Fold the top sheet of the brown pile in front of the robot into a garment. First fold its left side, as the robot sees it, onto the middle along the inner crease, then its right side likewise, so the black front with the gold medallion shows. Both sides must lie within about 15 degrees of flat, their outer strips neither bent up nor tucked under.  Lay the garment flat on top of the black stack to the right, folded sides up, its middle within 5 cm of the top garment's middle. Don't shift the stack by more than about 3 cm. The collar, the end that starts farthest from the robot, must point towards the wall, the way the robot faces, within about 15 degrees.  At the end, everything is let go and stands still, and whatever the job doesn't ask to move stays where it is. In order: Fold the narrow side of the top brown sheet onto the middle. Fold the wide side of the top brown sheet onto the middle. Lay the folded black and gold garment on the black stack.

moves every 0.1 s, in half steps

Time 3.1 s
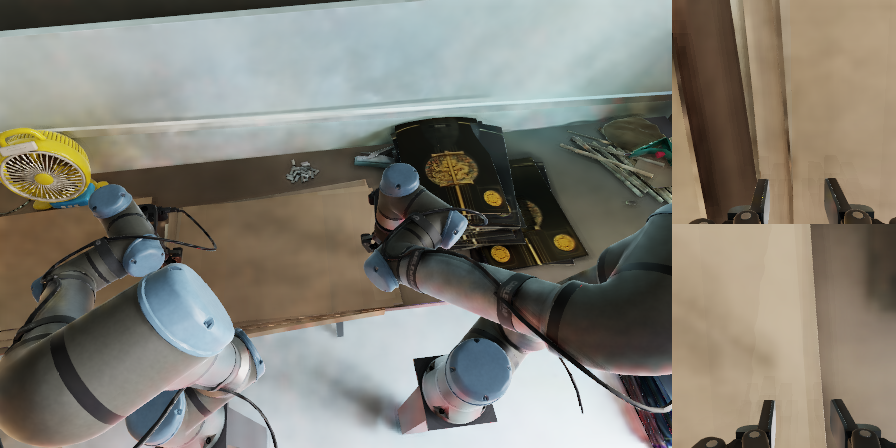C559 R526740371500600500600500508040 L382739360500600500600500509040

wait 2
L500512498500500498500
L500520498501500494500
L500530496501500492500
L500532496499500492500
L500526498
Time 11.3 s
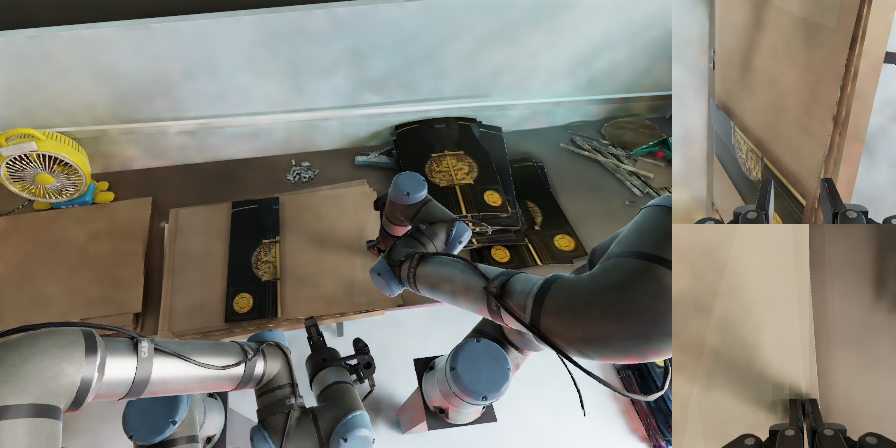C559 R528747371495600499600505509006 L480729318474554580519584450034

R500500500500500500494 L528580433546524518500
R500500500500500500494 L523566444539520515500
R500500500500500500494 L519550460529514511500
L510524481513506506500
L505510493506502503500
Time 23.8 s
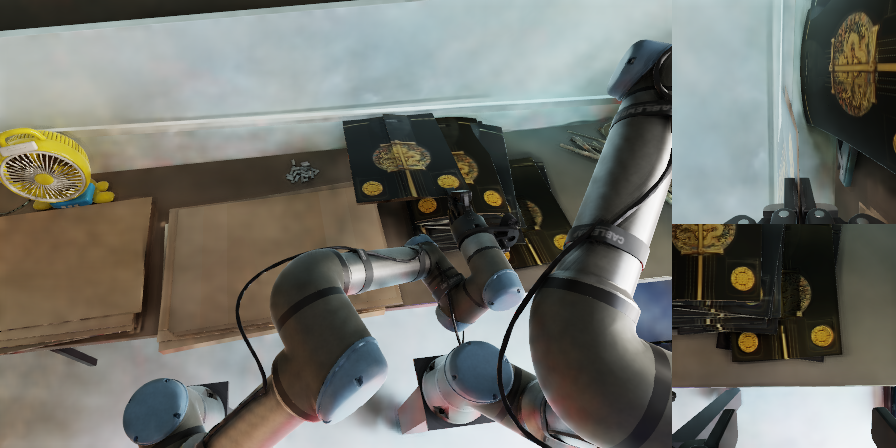C559 R640654371498599517599500511087 L568701396488524596503597476004

L647522517
L639524516
L631528515
L613534513
L603538514
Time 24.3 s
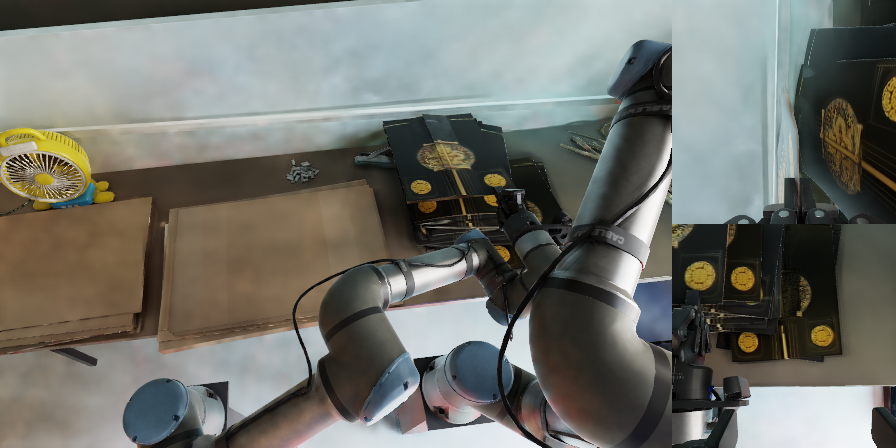C559 R640654371498599517599500511087 L599706400488524596503597476004

L577548513
L559554515
L529566511496500500495
L513570508
L502572502490502499495
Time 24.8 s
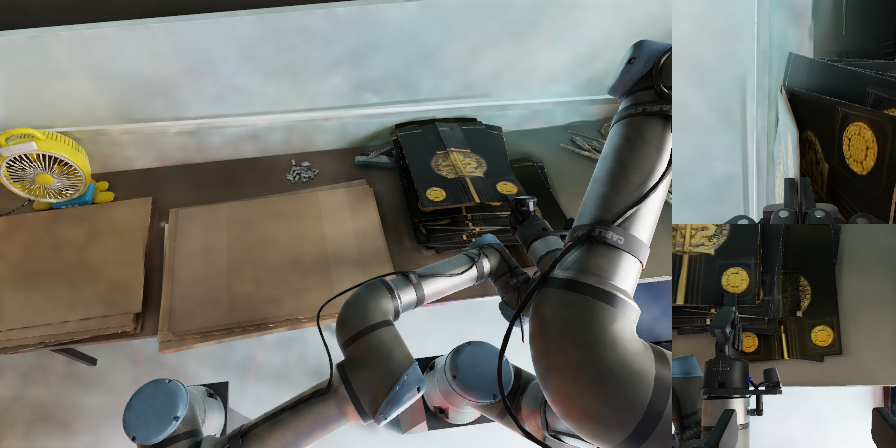C559 R640654371498599517599500511087 L608718402489526596503597474005

L500572500486500498495
L498570496480500500494
L498558496482500498493
L498554496482500498491
L500552498484500498490
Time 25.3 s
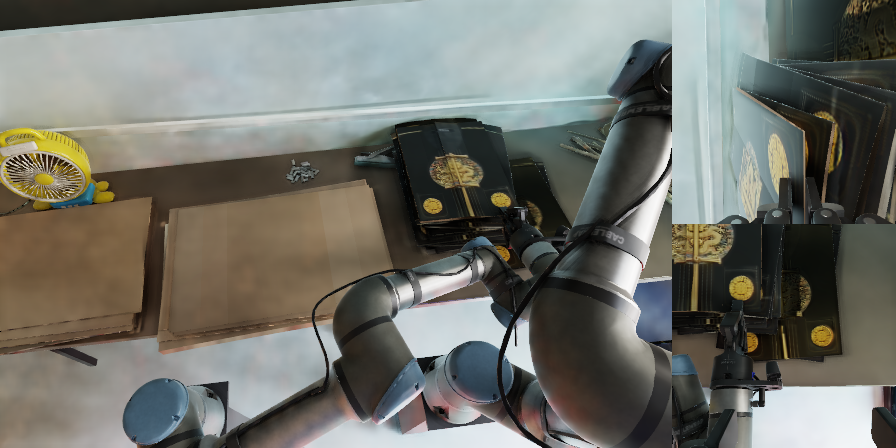C559 R640654371498599517599500511087 L609732401489539592504592462011

L500542498486500498489
L500534500490500499488
L498518500494500499487
L498508502498500500486
L498504502500500500486
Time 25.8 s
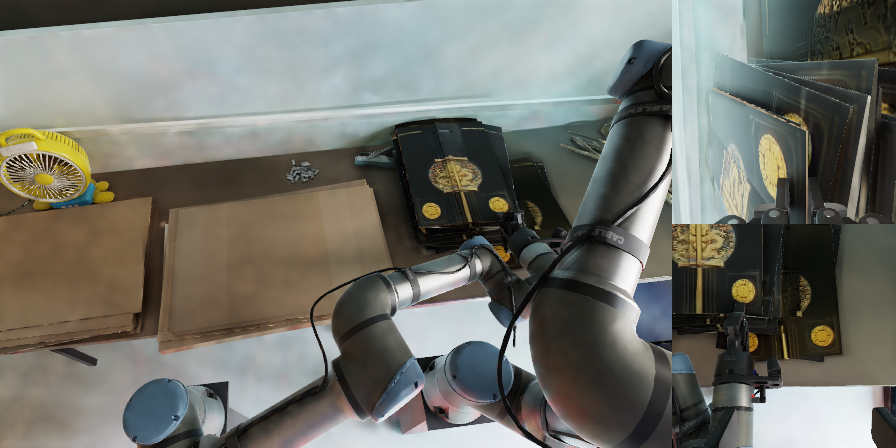C559 R640654371498599517599500511087 L609737400490544589505590457013

hold
hold
L500504502
L500504502
L500504502
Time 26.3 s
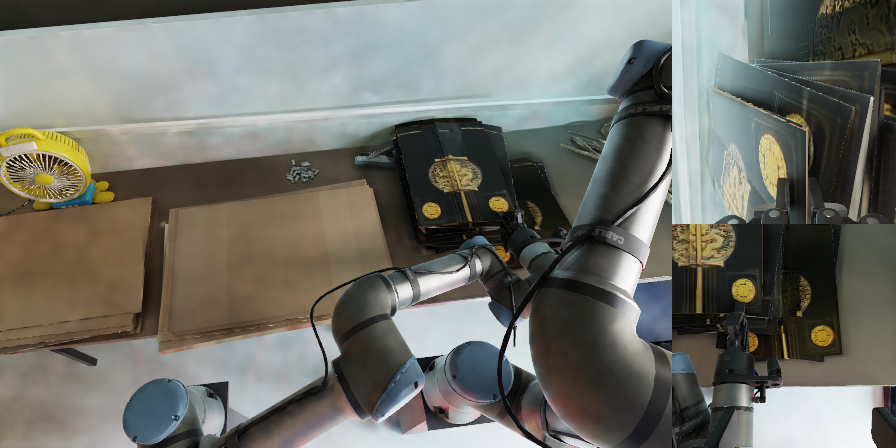C559 R640654371498599517599500511087 L609737400490543589505590457013

hold
hold
hold
L500500498496500500514
L500500496494500499512
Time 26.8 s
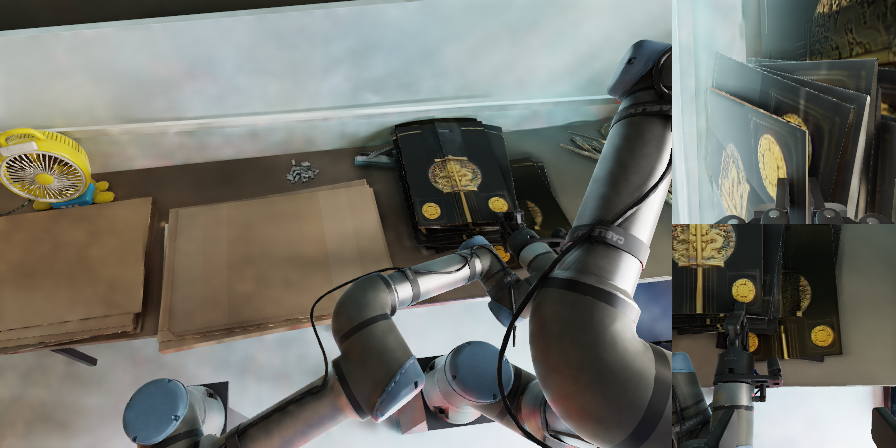C559 R640654371498599517599500511087 L608738400489545589505589456015

L501496494488500499512
L501492492486500498508
L502486484480500498500
L503482476478500497500
L502468466472500497500
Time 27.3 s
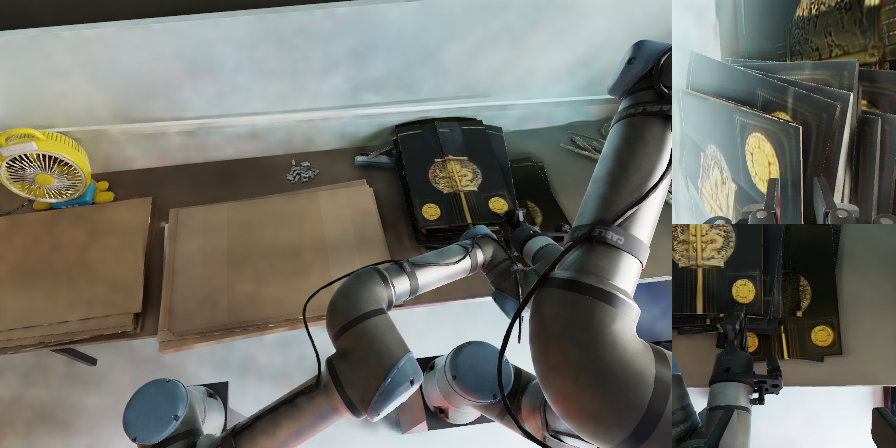C559 R640654371498599517599500511087 L609737397490557581506582443025

L503458460470500495500
L503436456468500494500
L505424456468500494500
L504424466476500497500
L503434476482500496500
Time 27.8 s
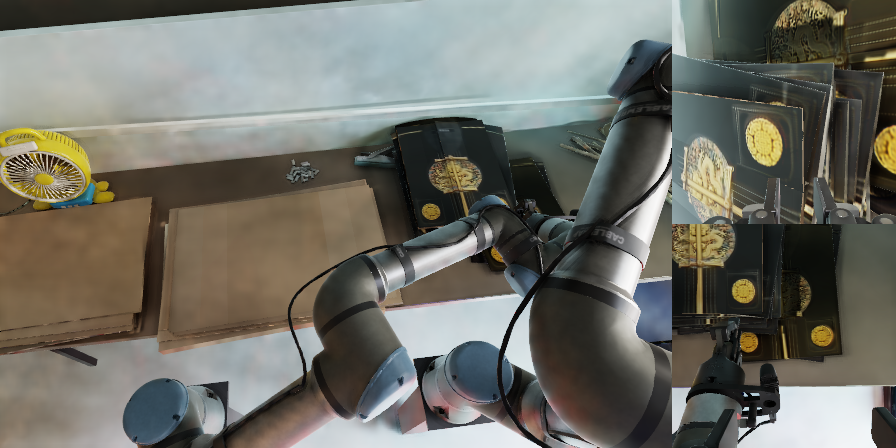C559 R640654371498599517599500511087 L609725388492575566508566425025

L501460490492500497500
L502476496
L502490500
L500492500
L500496500
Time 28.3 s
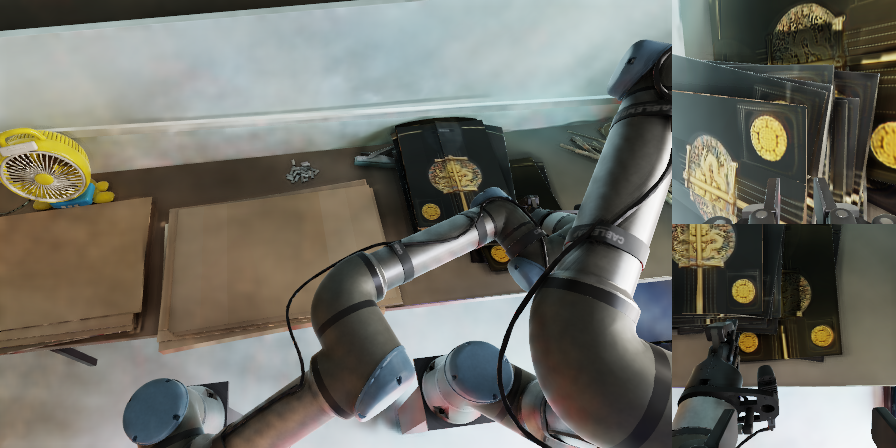C559 R640654371498599517599500511087 L610722387492577563509564424025

L500494500
L502492500
L500494500
hold
hold
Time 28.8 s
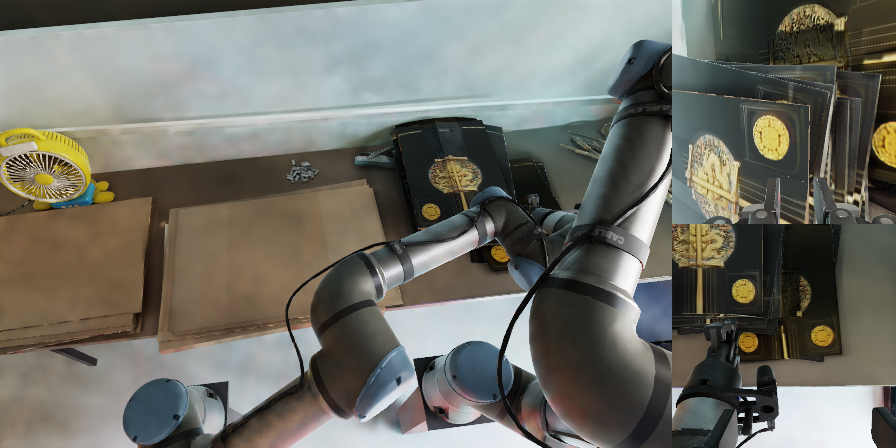C559 R640654371498599517599500511087 L610721387493577564509564424025

hold
hold
hold
hold
hold
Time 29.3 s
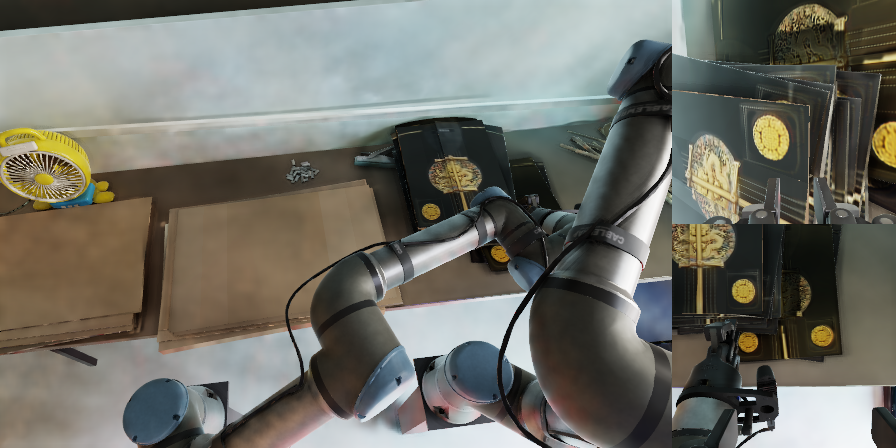C559 R640654371498599517599500511087 L610721387493577564509564424025

hold
hold
hold
hold
hold
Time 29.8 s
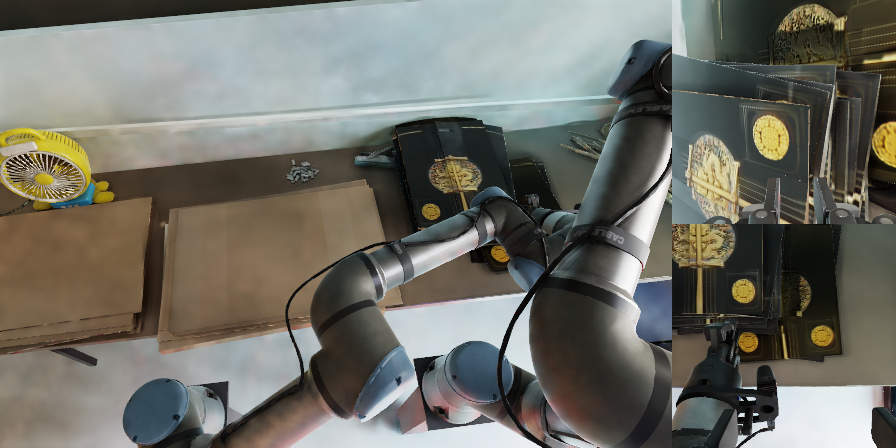C559 R640654371498599517599500511087 L610721387493577564509564424025

hold
hold
hold
hold
hold
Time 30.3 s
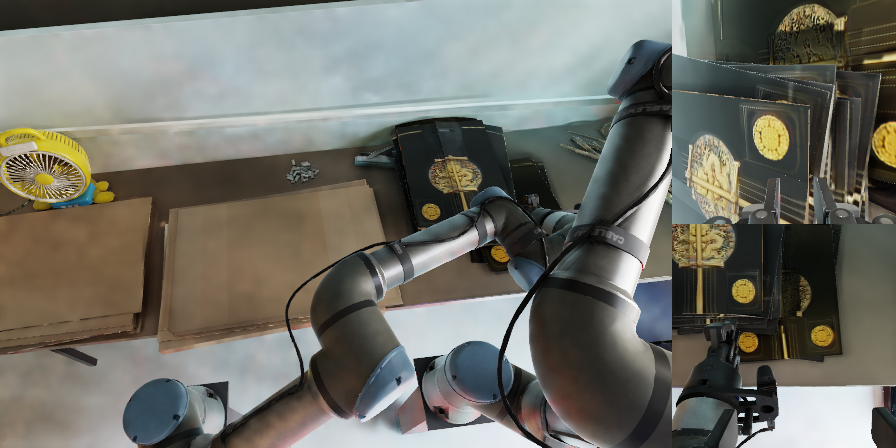C559 R640654371498599517599500511087 L610721387493577564509564424025

done
